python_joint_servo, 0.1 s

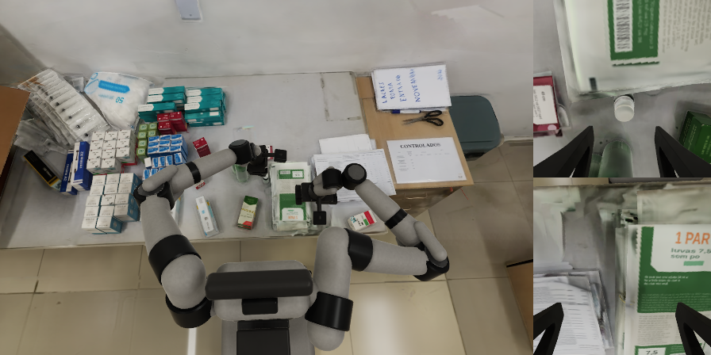R joints -4 72 -6 -141 -24 -50 -92, 314 -179 146, 1 1 -100, 1 100 1, 89. L joints -62 24 -72 -90 13 44 -53, 455 -5 116, -2 -26 -97, -100 6 1, 48. Camera -41 -17 1161, 40 0 -91, -2 -100 -1
right.servo_j([-0.062, 1.265, -0.104, -2.458, -0.420, -0.878, -1.608])
right.gripper.move(0.089)
left.servo_j([-1.078, 0.413, -1.263, -1.566, 0.223, 0.760, -0.918])
left.gripper.move(0.048)

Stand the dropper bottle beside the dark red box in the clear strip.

left.servo_j([-1.058, 0.393, -1.266, -1.543, 0.210, 0.756, -0.908])
